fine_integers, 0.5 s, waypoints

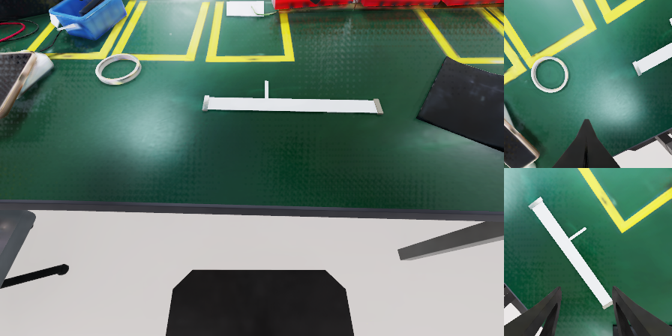R 570 -69 188, 15 21 -97, 81 -58 0, 52. L 568 255 183, 21 -13 -97, -50 -86 1, 0. Base. Camera 220 27 321, 50 0 -87, 0 -100 0
57030,-6872,18809,-26661,-13750,-3483,5190,56755,25526,18319,29419,-7942,3702,0,0,0,0

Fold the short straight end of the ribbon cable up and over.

57032,-6879,18788,-26671,-13726,-3488,5116,56749,25520,18294,29409,-7952,3692,0,1434,-135,0
